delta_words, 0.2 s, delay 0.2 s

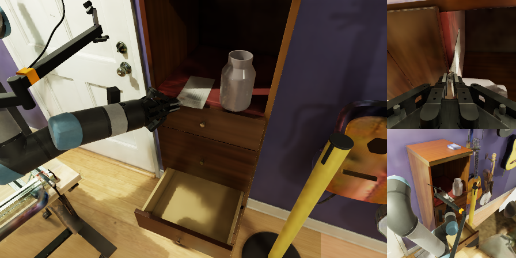R -61 392 537, 76 21 62, 16 -98 13, 10. Camera 418, -1 67 74, 100 1 0

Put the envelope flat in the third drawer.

R left 41 up 3 near 77 tipnear 1 cw 9 close 10
